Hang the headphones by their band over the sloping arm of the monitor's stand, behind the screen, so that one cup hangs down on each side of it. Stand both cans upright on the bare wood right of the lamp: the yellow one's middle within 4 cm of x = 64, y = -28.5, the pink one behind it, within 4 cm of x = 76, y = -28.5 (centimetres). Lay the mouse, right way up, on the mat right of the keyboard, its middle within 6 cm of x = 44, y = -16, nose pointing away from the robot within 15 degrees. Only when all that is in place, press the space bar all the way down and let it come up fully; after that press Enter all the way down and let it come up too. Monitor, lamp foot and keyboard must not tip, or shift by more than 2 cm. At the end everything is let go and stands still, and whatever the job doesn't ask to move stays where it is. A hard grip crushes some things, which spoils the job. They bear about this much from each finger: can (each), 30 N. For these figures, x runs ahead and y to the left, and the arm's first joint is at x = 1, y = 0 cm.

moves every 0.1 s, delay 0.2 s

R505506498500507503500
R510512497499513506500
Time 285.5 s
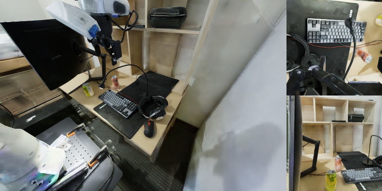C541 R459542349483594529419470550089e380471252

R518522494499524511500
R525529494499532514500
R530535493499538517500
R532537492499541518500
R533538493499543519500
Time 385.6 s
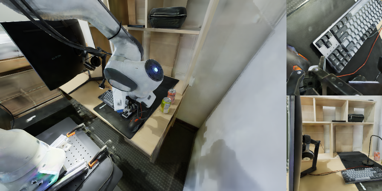C541 R474604352463581546484446582089e414471291

R489492494
R491492496
R494494499
R496496501
R498499502
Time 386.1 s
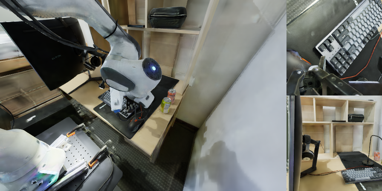C541 R472602350462581545485447584089e412470289

R499501502
R501502501
R501502500
R502502500
R502503500
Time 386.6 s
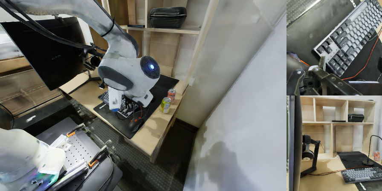C541 R471601350462581545486447583089e411470288

R502503500
R502503501
R502502501
R503501501
R503500501
R503500501
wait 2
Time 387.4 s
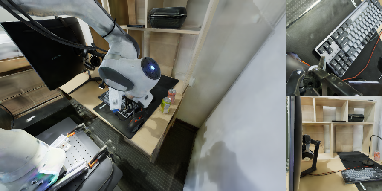C541 R471602350462581545486447584089e412470289

hold
hold
hold
hold
hold
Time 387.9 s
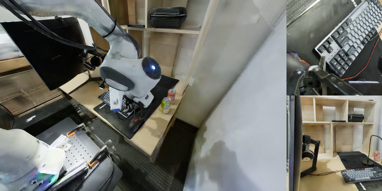C541 R471602350462581544486447584089e412470289

hold
hold
hold
hold
hold
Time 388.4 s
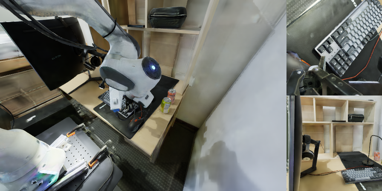C541 R471602350462581544486447584089e412470289

hold
hold
hold
hold
hold
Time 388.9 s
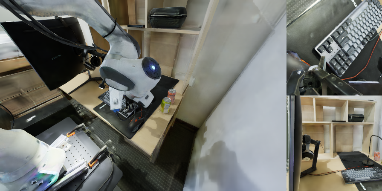C541 R471602350462581544485447584089e412470289

done
